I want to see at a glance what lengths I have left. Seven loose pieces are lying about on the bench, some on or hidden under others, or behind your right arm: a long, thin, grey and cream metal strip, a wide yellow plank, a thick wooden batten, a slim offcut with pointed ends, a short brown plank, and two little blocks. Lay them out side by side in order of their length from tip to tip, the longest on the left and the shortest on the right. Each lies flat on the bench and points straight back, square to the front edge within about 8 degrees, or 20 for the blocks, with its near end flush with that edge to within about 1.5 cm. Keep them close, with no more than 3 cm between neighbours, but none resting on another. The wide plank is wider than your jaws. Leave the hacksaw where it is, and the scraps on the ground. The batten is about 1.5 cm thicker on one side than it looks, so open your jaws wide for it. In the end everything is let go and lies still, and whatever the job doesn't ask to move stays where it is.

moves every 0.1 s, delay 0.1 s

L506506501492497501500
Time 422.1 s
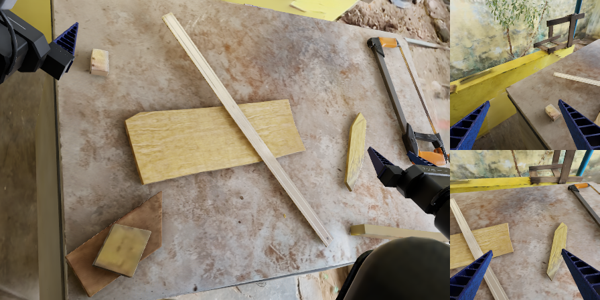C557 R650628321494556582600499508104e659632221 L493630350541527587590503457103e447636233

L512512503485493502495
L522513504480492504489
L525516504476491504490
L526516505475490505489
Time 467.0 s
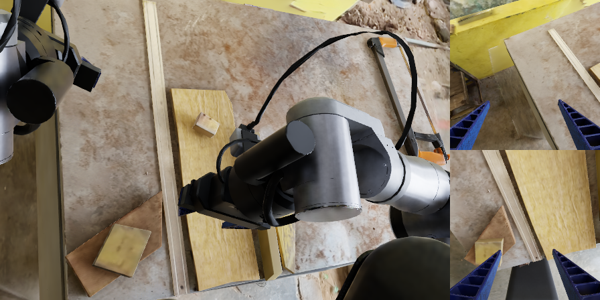C557 R558653281497600498598502479082e623590281 L497641340518571568597500474103e438562256

R446502481495512500513
R447511479494511500509
R466524485496507500506
R484533492499503500500e487511500
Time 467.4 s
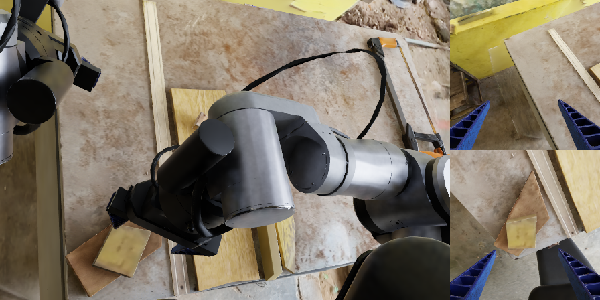C557 R540656275497600492594501466094e608588284 L497641340518571568597500474103e438562256

R497523496e498506500
R500507498
hold
hold
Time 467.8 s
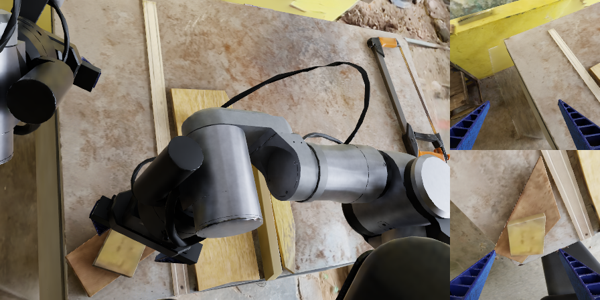C557 R538663273497600492593500464095e605591283 L497641340518571568597500474103e438562256

R498512498
R497525497
R499528495
R500523496
R500513498499500500460
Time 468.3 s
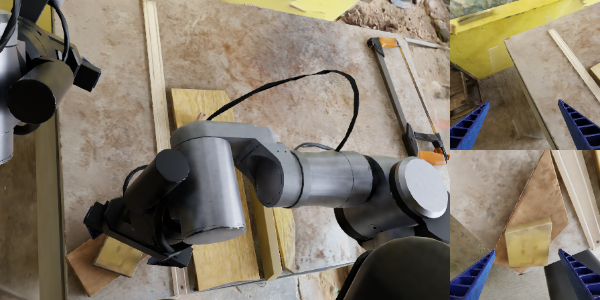C557 R537672272497600492593500464095e604595283 L497641340518571568597500474103e438562256

R500505498499500500460
R499501500500500500460
R499501499500500500460
R499500499500500500460
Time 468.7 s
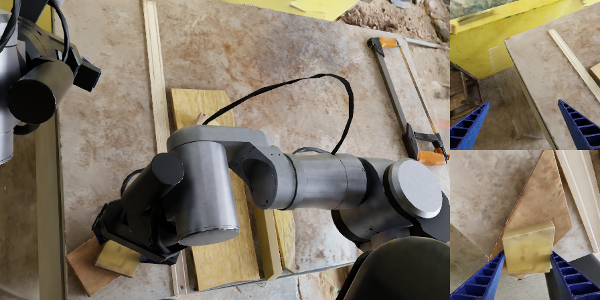C557 R537673272497600492593500464066e604596283 L497641340518571568597500474103e438562256

R499500499500500500460
R502484500
R505468500500499500490
R528469504501496501490
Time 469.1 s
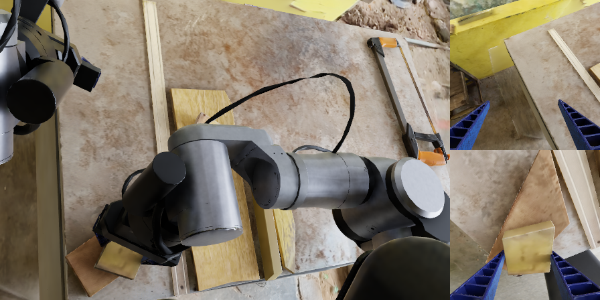C557 R537669272497600491593500465066e606595283 L497641340518571568597500474103e438562256

R551479506501493501490
R565491505500492499490
R564497504500491500490
R566500504499491500490
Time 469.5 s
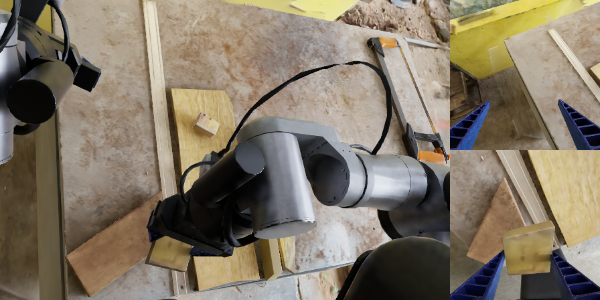C557 R557662274497600492597501474066e624590281 L497641340518571568597500474103e438562256

R566500504499492500490
R566500504500492500490
R566500504500492499490
R566500504500492499490
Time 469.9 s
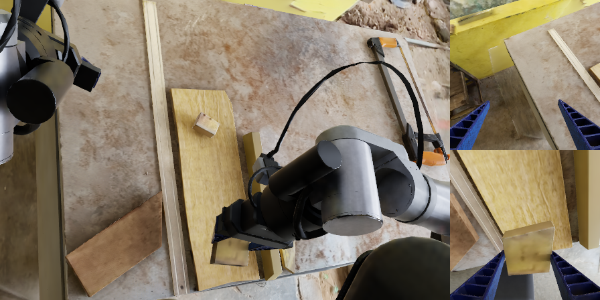C557 R588662277498600491599501489066e649588267 L497641340518571568597500474103e438562256

R566500504500493500490
R566500503500493500490
R565499504500493500490
R565499505500493500490
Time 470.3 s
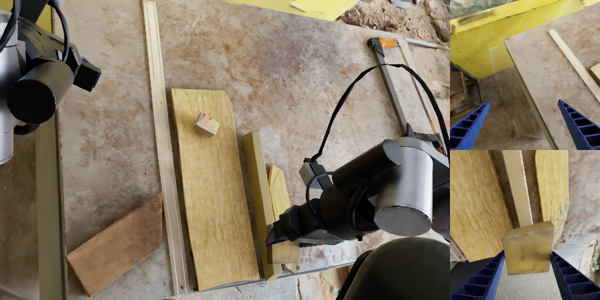C557 R615662278500600491600501503066e664583251 L497641340518571568597500474103e438562256

R566500506500494500490
R566500505499494499490
R566500505500493499490
R566502505500493500490
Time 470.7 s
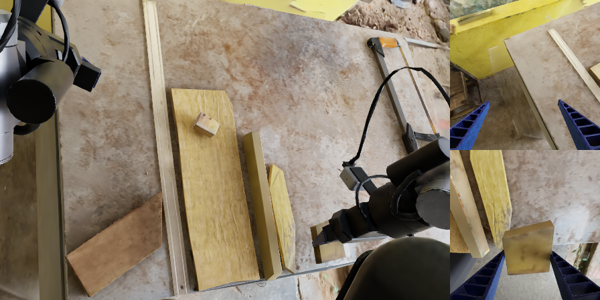C557 R638662280501600491599500514066e671580238 L497641340518571568597500474103e438562256

R567504505500494500490
R552515503500496500490
R536525502500498499490e503513496
R516518499e502512500
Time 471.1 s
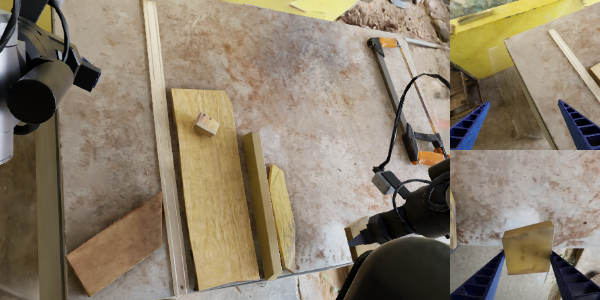C557 R663668282502600491597500524066e673579231 L497641340518571568597500474103e438562256

R503505500
R499499502
hold
hold
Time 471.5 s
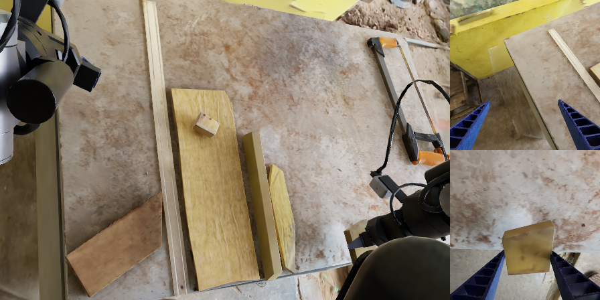C557 R664669282502600491597500524066e673581231 L497641340518571568597500474103e438562256

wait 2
R500511500
R500522499500501500490
R500522497
R501515497
R501508499500500500514
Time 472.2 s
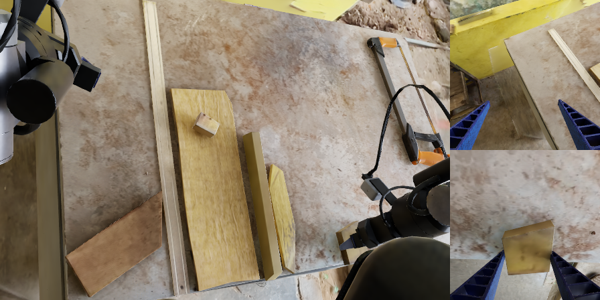C557 R664676282502600492597500523066e673583232 L497641340518571568597500474103e438562256

R501504499500500500514
R500501500500500500512
hold
hold
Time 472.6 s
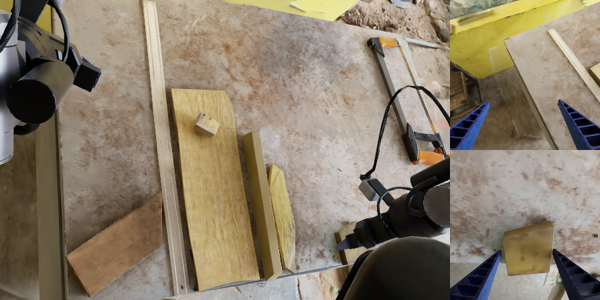C557 R664677282502600492597500523078e673583232 L497641340518571568597500474103e438562256

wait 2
R501485499
R500469499
R489454501500503500500
R476448501500506500500
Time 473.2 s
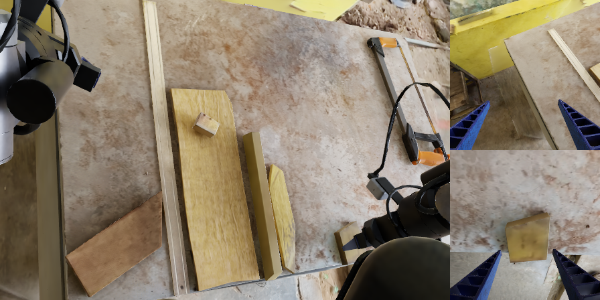C557 R663669281502600490598500522078e673581232 L497641340518571568597500474103e438562256

R457464500501510500500
R443483499501514500500
R435495495500513500507
R435497497501513500507
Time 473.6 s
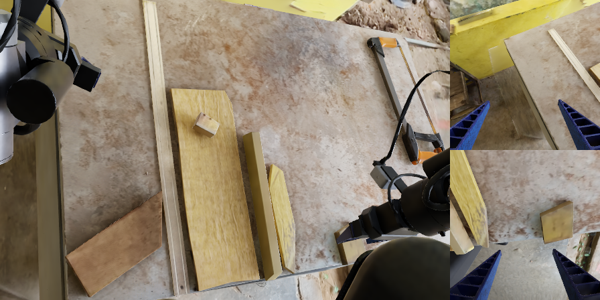C557 R645657281500600491600500503080e672578235 L497641340518571568597500474103e438562256

R435498496500514500507
R435498496500514500500
R436498495500514500505
R436498495500514500500
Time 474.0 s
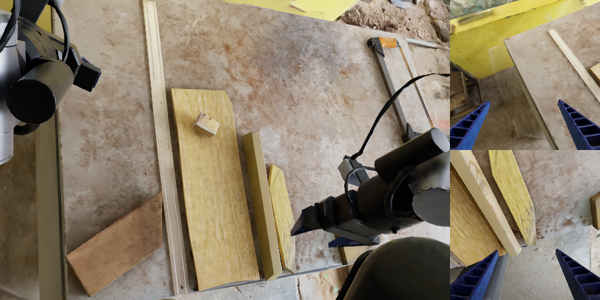C557 R615657280498600491597500476089e665583250 L497641340518571568597500474103e438562256

R436498496500513501505
R436499496501513501500
R436499496501514500500
R436498495500514500500
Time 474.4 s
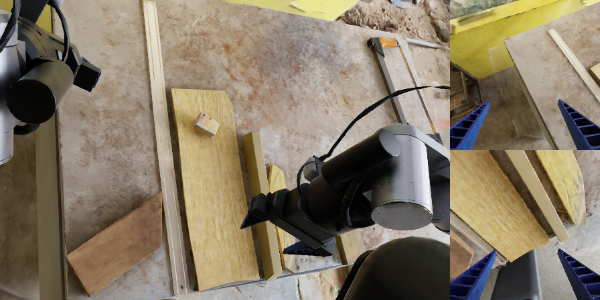C557 R588656278496600492589500455093e652586265 L497641340518571568597500474103e438562256

R437498496500515500506
R437499497500515500506
R436499497500515500506
R437498497501515500500
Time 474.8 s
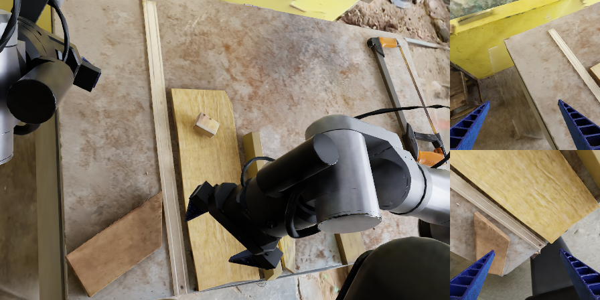C557 R562656276494600493576500436099e632587278 L497641340518571568597500474103e438562256

R439505497501514500500
R441512497500514500500
R462526497500509500500e465520505
R481535498500504500500e482526500
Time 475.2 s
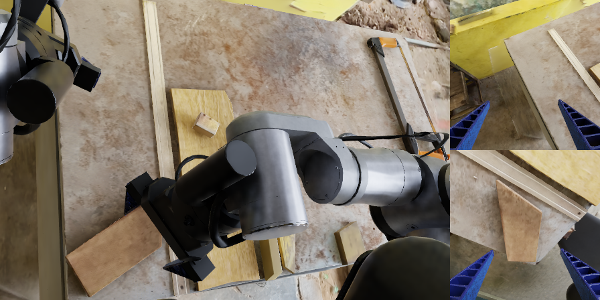C557 R539661275492600496564502423101e614590283 L497641340518571568597500474103e438562256

R495524497
R499507498
hold
hold
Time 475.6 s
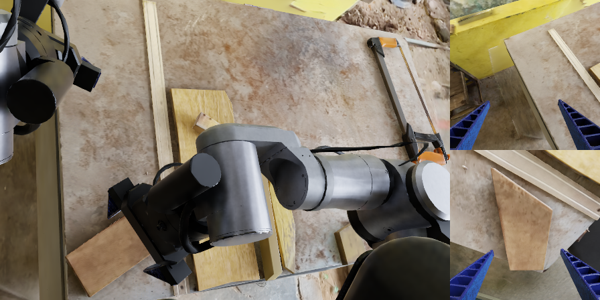C557 R539667275493600494563500422101e611595283 L497641340518571568597500474103e438562256

R499512500
R498524499
R499527496
R499522497
R499513499500499500460
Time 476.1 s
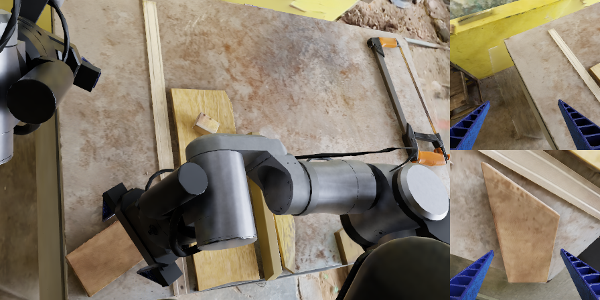C557 R538676274493600495562500422101e610599283 L497641340518571568597500474103e438562256

R500505499500500500460
R500501499500500500460
R500501499500500500460
R500501499500500500460
